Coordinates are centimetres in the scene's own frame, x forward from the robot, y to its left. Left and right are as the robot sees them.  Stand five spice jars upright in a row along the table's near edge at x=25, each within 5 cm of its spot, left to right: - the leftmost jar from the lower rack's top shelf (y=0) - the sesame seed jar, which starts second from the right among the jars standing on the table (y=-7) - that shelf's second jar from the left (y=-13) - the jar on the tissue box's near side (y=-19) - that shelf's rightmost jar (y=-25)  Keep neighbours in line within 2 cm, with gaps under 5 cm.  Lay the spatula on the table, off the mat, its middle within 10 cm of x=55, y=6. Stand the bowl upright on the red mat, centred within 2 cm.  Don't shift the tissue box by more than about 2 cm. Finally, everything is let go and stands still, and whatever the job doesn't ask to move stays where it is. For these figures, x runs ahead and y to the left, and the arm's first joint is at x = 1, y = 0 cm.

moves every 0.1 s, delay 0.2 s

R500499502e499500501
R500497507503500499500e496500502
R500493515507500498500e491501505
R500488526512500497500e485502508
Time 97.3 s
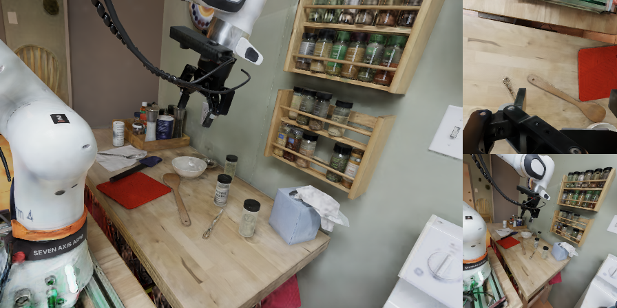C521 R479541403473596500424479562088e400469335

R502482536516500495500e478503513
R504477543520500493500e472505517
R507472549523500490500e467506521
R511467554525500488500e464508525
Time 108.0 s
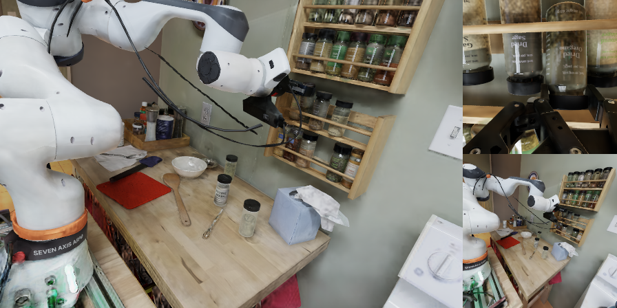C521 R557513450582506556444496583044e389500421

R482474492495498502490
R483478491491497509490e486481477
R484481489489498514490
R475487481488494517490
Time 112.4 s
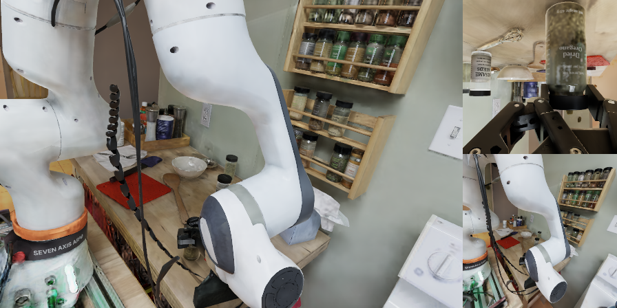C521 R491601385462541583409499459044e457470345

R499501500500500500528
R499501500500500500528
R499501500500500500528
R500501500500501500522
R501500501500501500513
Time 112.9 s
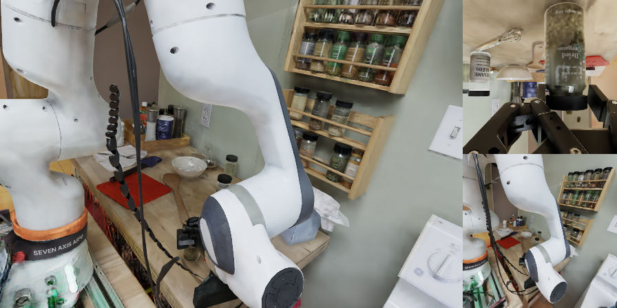C521 R491601385462541583409499458054e457471344

hold
R502499501
R502499501
R502499501
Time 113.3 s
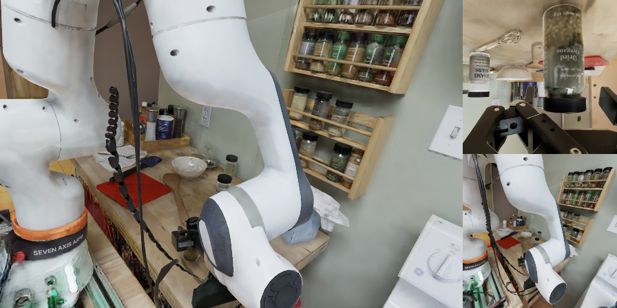C521 R490602384462541583409499459072e457471344

R501499501
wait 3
R501497501
R501495501
R501487501
R501479501
R500468501
R499459502
R498457502
R497459501
R496468502
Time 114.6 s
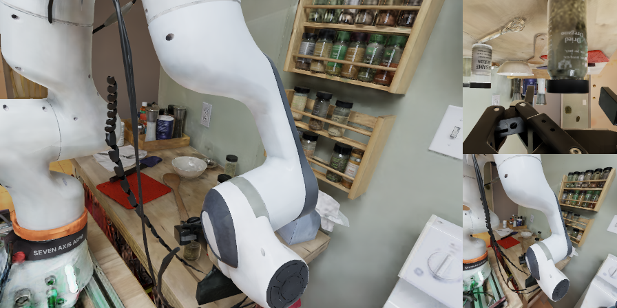C521 R492596384462541583409501458072e453469347

R495476502
R494484503500502502500
R493489504500502503500
R493491504500502503500
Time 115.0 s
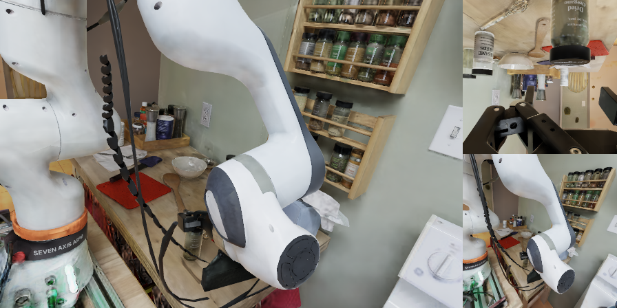C521 R492588384462543582409502458072e448466351

R494492504500502503500
R494492503501502503500
R495492503501502503500
R495493502500501503500
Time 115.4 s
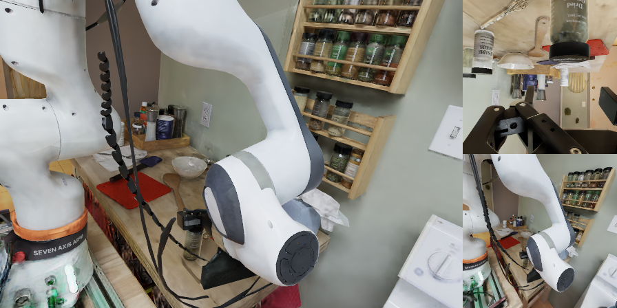C521 R492588384463543582409501458072e447465352

R497495502
R498497501
hold
hold
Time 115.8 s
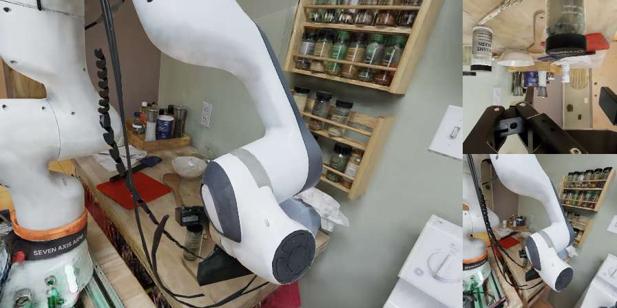C521 R491586385462541583409499459072e446465353

hold
hold
hold
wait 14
R503501500e500500500
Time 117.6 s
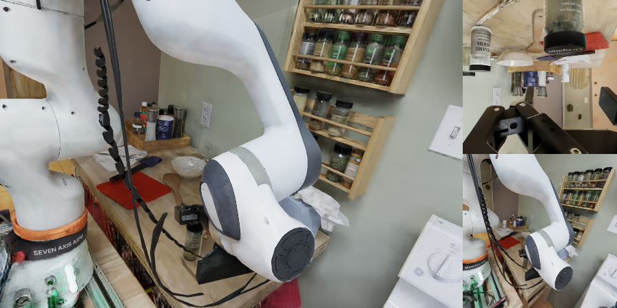C521 R490586385462541583409499459072e445465353

R508502501498501498500e499500502
R515503503495502497500e497499506
R523505506492503495500e495498510
R532506510488504493500e491497515
R540504515485505492500e487495519
R547499518483507490500e481494523
R553493522482509488500e474493524
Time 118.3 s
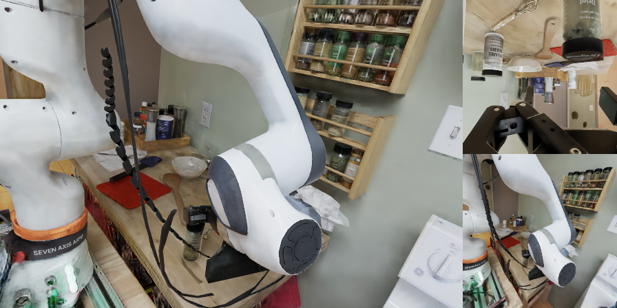C521 R497587386467547582407501462072e445465354

R558485527482511486500e469492524
R561476532484512484500e464492521
R562465538486514483500e460493516
R561454543490516483500e458493509
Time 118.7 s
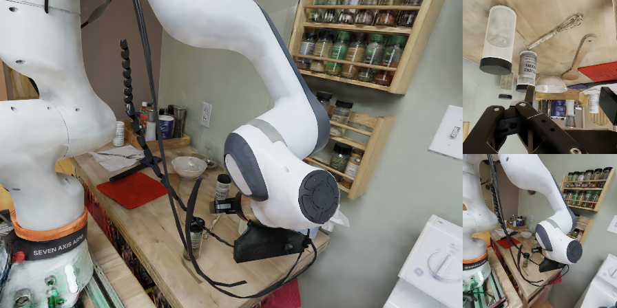C521 R513587393479561576405506469072e441464359

R558444548494518483500e456494502
R553434551498520483500e457495495
R546427554502521484500e458497488
R538420554507522486500e461498481
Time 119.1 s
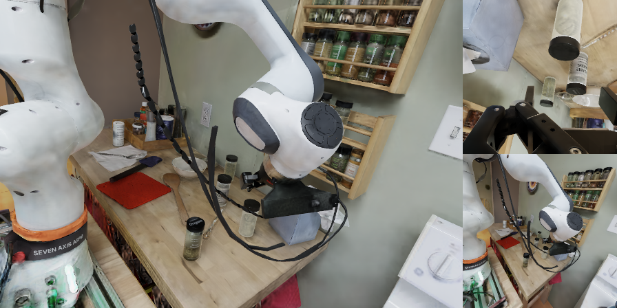C521 R532575406501570572404520483072e432462363

R528417554511522489500e465500474
R519416550514521492500e471501468
R511419546517521495500e477503463
R505423541519520498500e484504460
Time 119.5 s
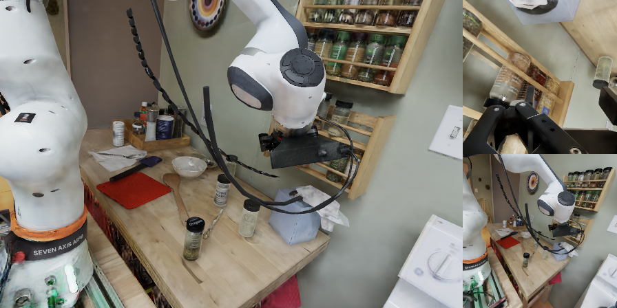C521 R545552423526563573406534504072e423461359

R499431536520519502500e491505458
R494439531521518505500e498507458
R491448526521516508500e504508459
R489457522520515510500e508508461
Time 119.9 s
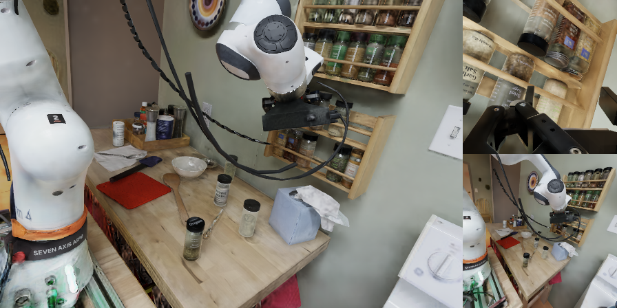C521 R548530436542549577410533528072e419462349

R488467517518513512500e512509464
R488475514516511512500e514509468
R489481511514510512500e515508472
R490486508511508510500e515508476
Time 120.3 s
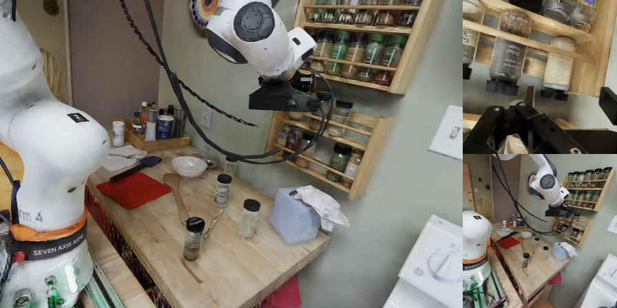C521 R545518443549538578413517546072e421464340

R492491506508506508500e514507480
R494494504506504506500e511505485
R497496502504503504500e508504490
R498497500502503502500
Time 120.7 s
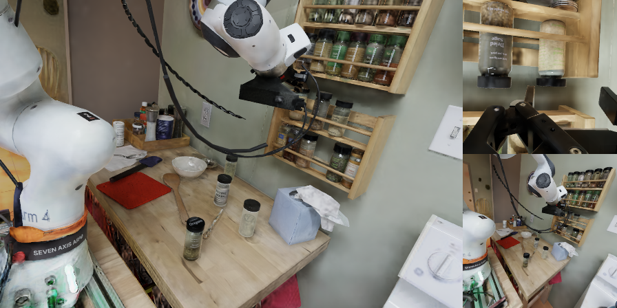C521 R543514446551535579415504553072e424465335

R499498499
R499498500
R499498500
R499498500
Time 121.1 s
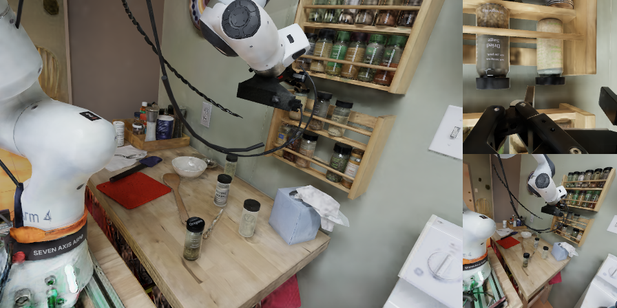C521 R542514447551534579416500554072e425466333

hold
hold
hold
hold
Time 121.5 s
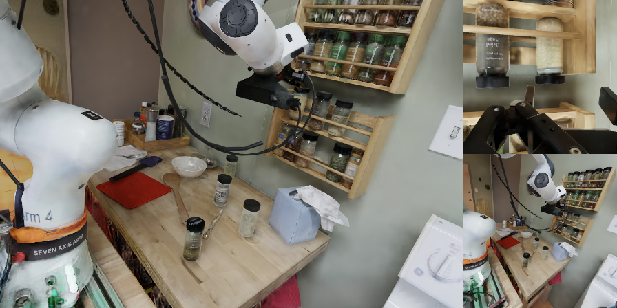C521 R542513447552534578417500555072e426466333

hold
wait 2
R501501502500500500488
R502501503500500500488
R505502507500502499490
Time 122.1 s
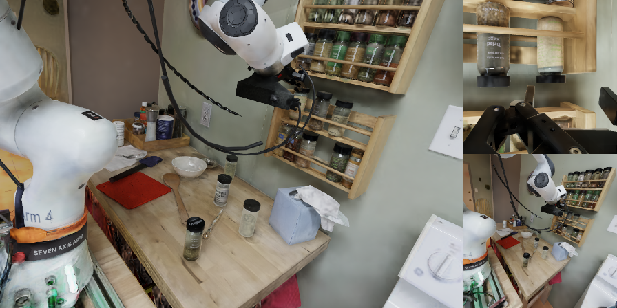C521 R542513447552534578417499556071e426466332

R509502511500504498500
R516504517500508498500
R522505523499510498500
R527506527498511497500
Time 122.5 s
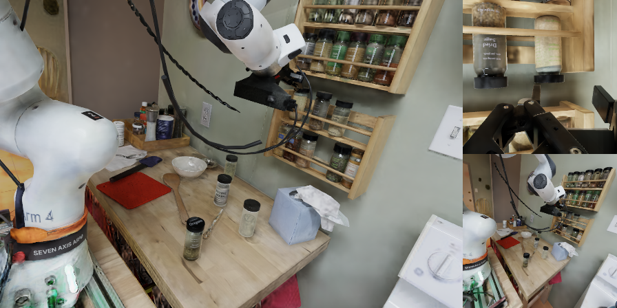C521 R542513448554532578418497557059e427466334

R531508529497512497500
R534509528497510497500
R535509526497507498500
R534508522498504498500
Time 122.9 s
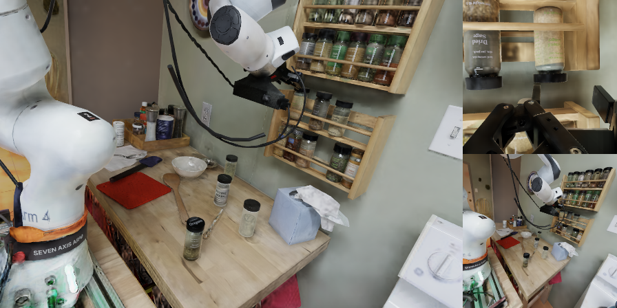C521 R545513455561530573424497565059e427463346

R531505519498503498500
R528503517
R526502516
R524502514
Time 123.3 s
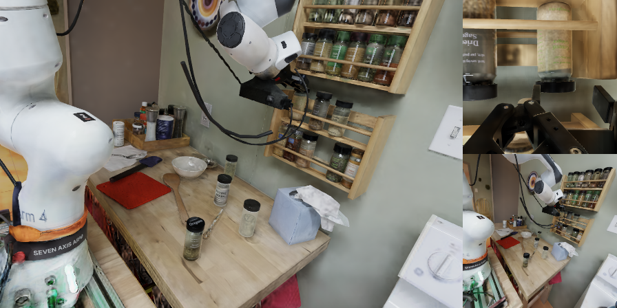C521 R551515461564532570427499568059e430462358

R522503513
R519503511
R517503509
R514503506
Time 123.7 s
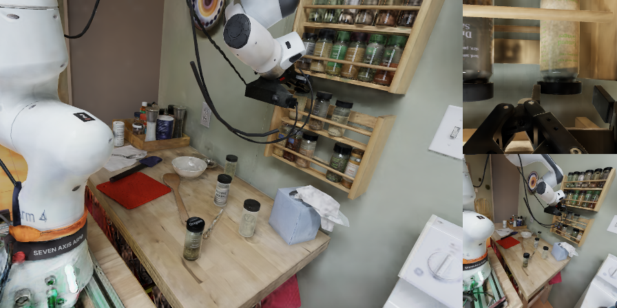C521 R555515465565532569427501568059e432462363

R512503504
R510503502
R510503502
R509503502
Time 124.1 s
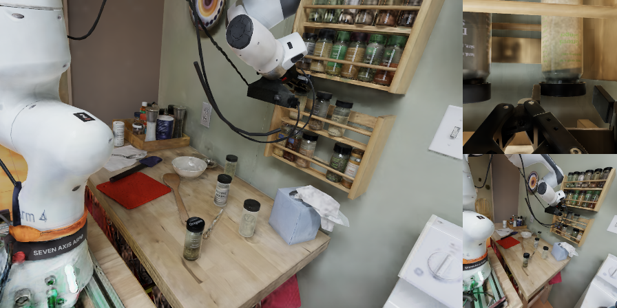C521 R556515466566532569427502569059e433462365

R508503502
R506503502
R503502502
hold
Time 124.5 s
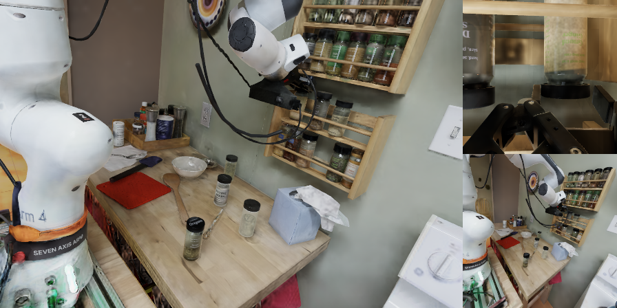C521 R558515466566531569428500569059e434462366

hold
R498498499
R498498498
R498499498
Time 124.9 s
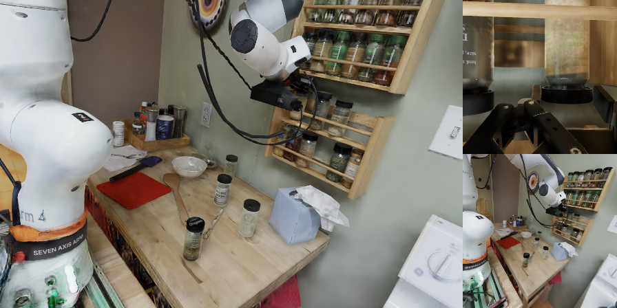C521 R559516467565531569427500569059e434462367

R498499498
R498499498
R498499499
R498499499
R498499499
R498499499
R498500499
R498501499
R498502499
R498502499
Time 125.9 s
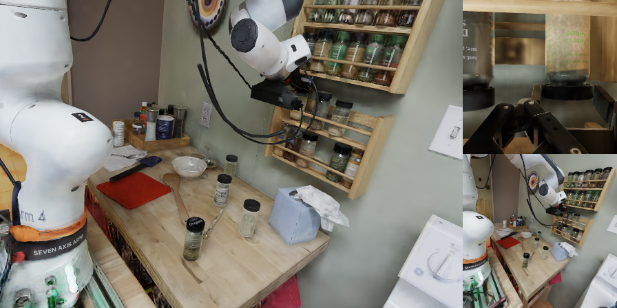C521 R559515467566531569427500569059e434462367

R498502499
R499502499
R499501499
hold
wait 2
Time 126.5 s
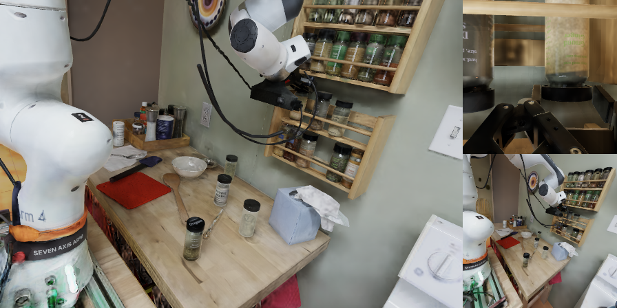C521 R559516467565531569427500569059e434462367

R500500500500500500460
R500501500500500500460
R500501500500500500460
R500501500500500500460
R500501500500500500460
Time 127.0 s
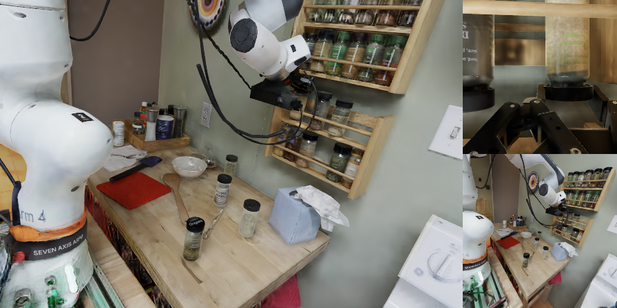C521 R559516466565531569427500569050e434462367

R500501500500500500460
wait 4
R500500499500499499490
R499500498
R498498496503497497490
R497497493504495495490
R495495490507493492490
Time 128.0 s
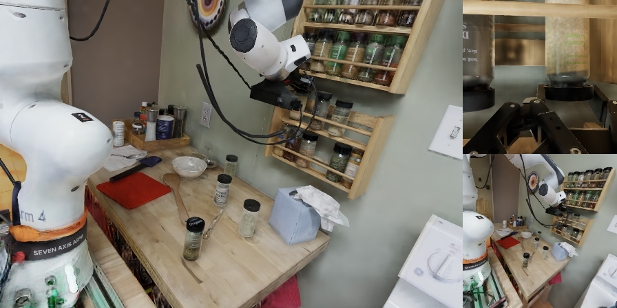C521 R559516466565531569427500569050e434462366

R494493486508491490490
R493491483509491489490
R492489481510490488490
R491488481510490488490
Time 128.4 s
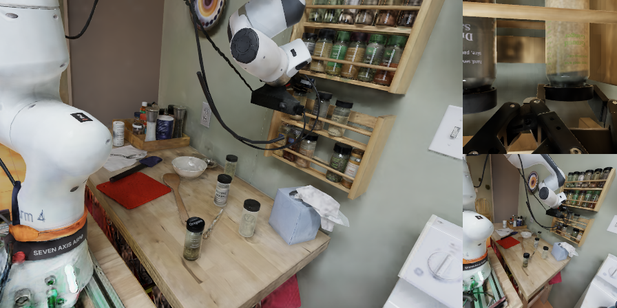C521 R557515465562523575423502563050e432462362

R490486482511489487490
R490486483510489486490
R490486485510489486490
R490487487509489486490
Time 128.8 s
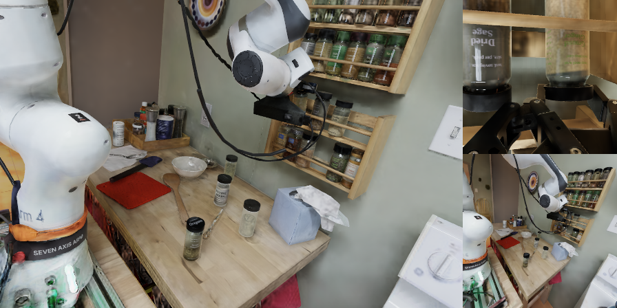C521 R556515460557510582418504557050e430462356

R491488488509490485490
R489483488509492487490
R488479487509494488490
R486472487507497490490e485500488
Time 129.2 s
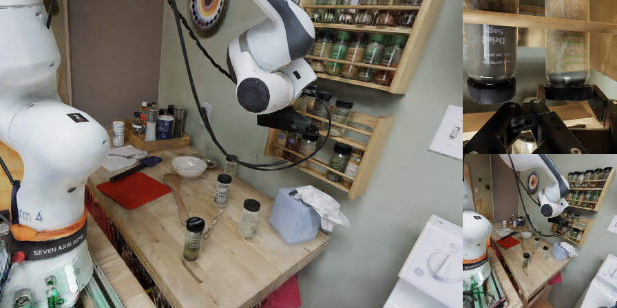C521 R553514456549497587413510549050e430462353

R485467486507499492490e480501485
R484466485503500496490
R484466485499501501490
R485470484494501506490
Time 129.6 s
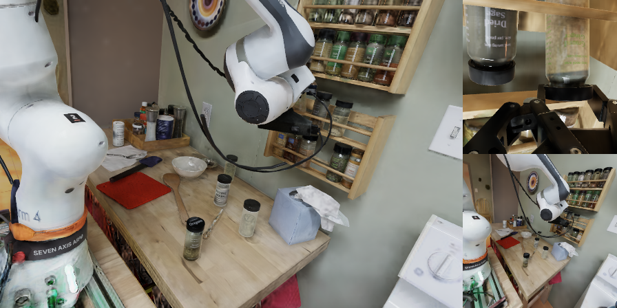C521 R550510453546489588413513547050e427462350

R485472484491501510490
R482474479489500513490
R481477475488500515490
R474485467488497516490
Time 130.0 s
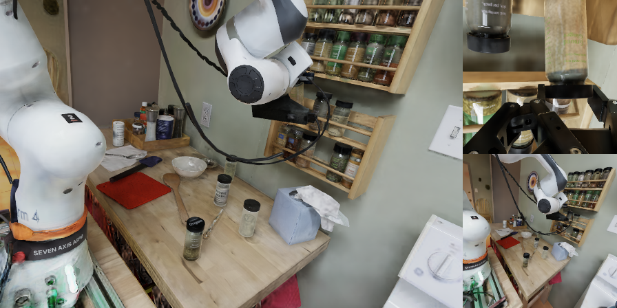C521 R545505449547497588412512547050e420463343

R467492462488494516490
R456510460490490513490
R448525460492487511490
R439542466496483508490
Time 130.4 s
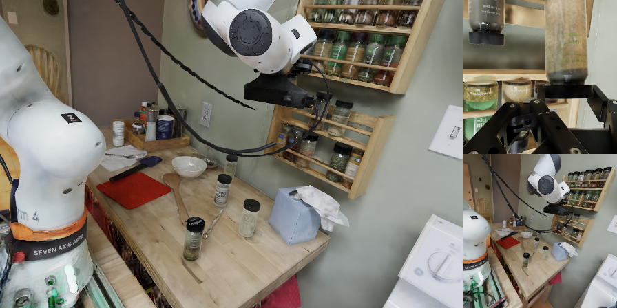C521 R538503441541518589409506541050e412467334

R435553470498480506490
R433560472499479504490
R433561474500478503490
R434560474500478501490
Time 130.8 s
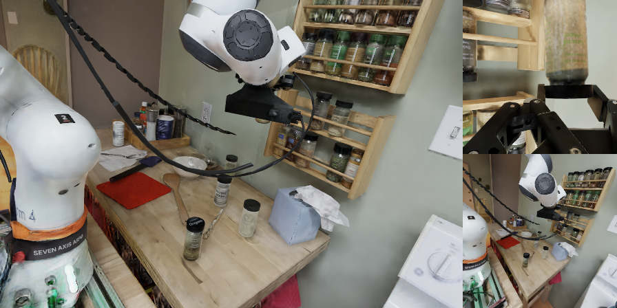C521 R522517432524527593403502525050e402472326

R435559474500478500490
R437558473500478499490
R438558473500478499490
R441558473500479500490
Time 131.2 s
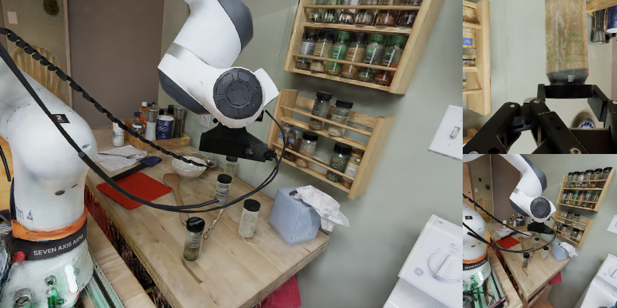C521 R502539425502530595400499502050e398475321

R444560473500479500490
R451562474499481501490
R457565474499483501490
R468566475499488501490
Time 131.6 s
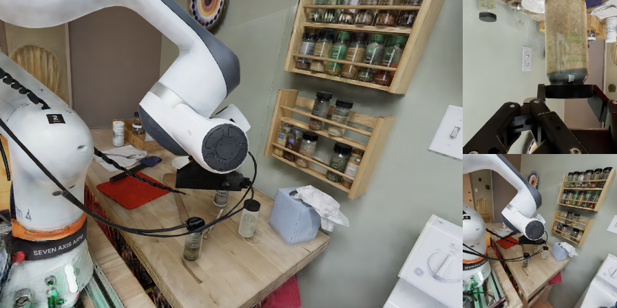C521 R482558419480531593402500479050e399475321

R477568477498491501490
R486565480498494501490
R492564481498496501490e592478550
R500556484498498501490e592482561
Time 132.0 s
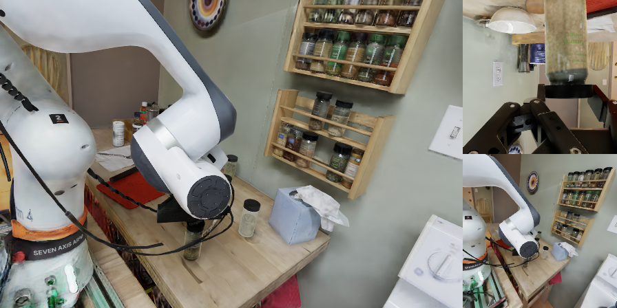C521 R469576414470530590405501468050e412470326

R507549485497499500490
R513538486496499499490
R516530487496499498490e544504513
R518519489497499497490e522509487
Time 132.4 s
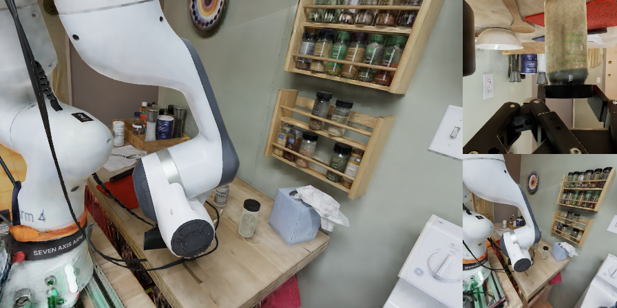C521 R464592412467528590406498466050e433466335

R520510493499501497490
R518503495500502498490
R518503494499503498490e499508473
R517503494498502498490e498506480
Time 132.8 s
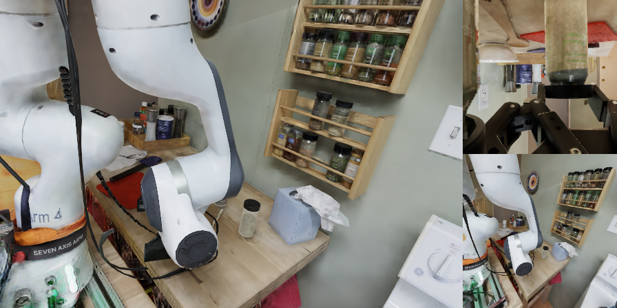C521 R464598410465530589407498464050e443467339

R516503493
R516503493498502499490
R516503492497502500490
R515503492497502500490
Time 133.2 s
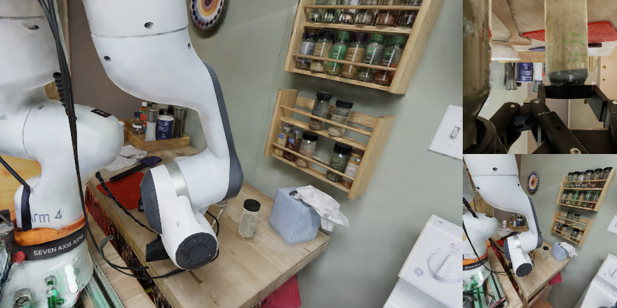C521 R464598411465530589407500464050e443468334

R512503493498502499490
R507503495
R502503496
R500503498
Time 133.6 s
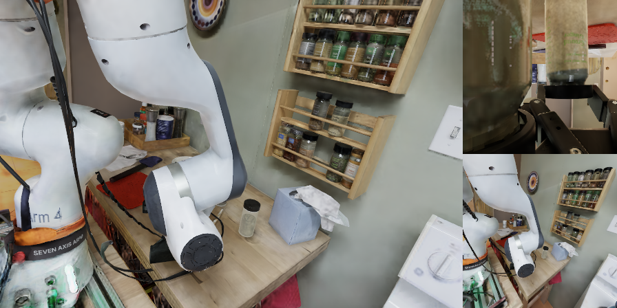C521 R468598409467531589406499465050e442469332

R499503498
R498503499
R498503499
R498503499498499500522
R498503499498499500522
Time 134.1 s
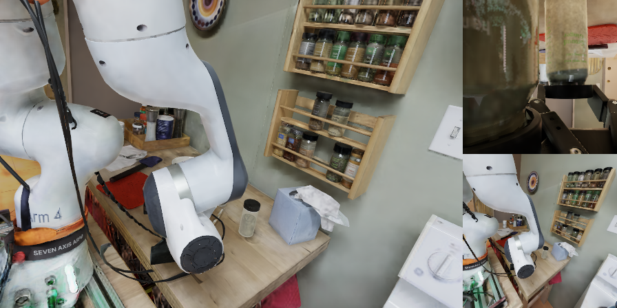C521 R468598409467530590406500466050e442469331

R498503499498499500522
R497500500500499500516
R496498502501499501507
R496498502
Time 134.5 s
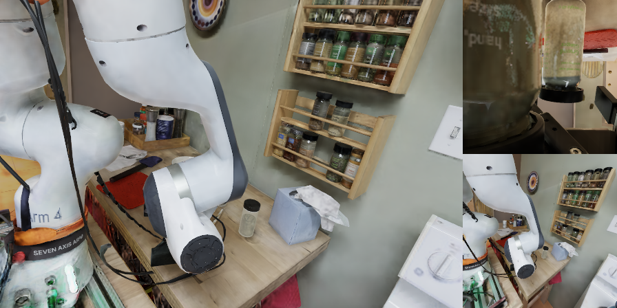C521 R469599408468532589406500466068e442469331

R496498502
R496498502
R496498502
R496498501
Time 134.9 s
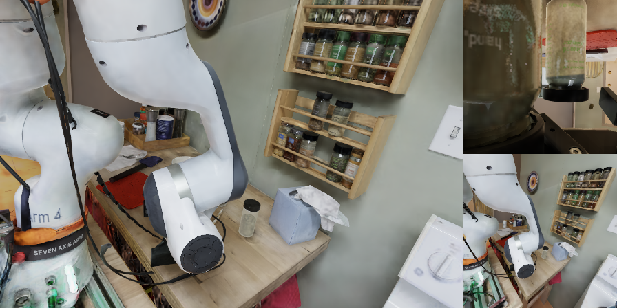C521 R469599408468532589406500466072e442469331

R497498500
hold
R500498499
R501496499
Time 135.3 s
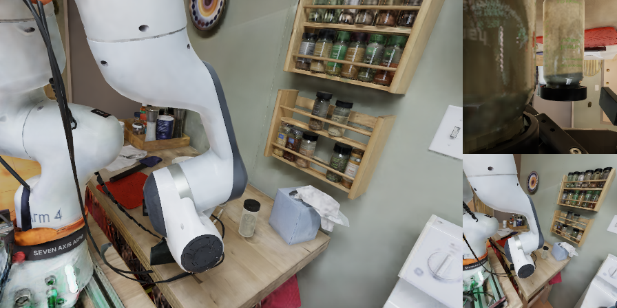C521 R468599409467531589406499465072e442469331

R501490499e483499493
R503485499e473499489
R503475497
R504467497
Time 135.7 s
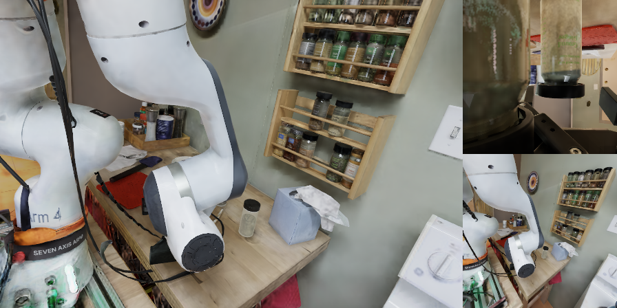C521 R467598409466532589407498465072e441468332

R510454497501503499500e426507470
R516445498500505499500e413513464
R537438502499511498487
R555434506499517497487
